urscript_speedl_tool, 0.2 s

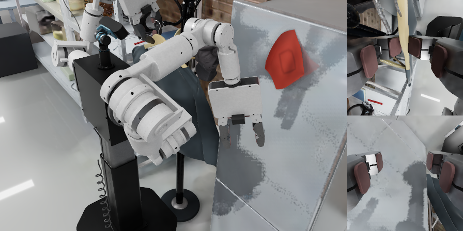R 253 706 859, 26 95 16, -95 23 22, 101. L -86 505 1337, 31 95 10, -72 30 -63, 16. Camera 1793, 0 56 83, 100 0 0

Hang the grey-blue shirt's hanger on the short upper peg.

speedl(in_tool([0.000, 0.000, 0.000, 0.00, 0.00, 0.00]), a=5) # right
rq_move(0) # right
speedl(in_tool([0.013, -0.014, -0.031, 0.05, 0.02, 0.05]), a=5) # left
rq_move(216) # left
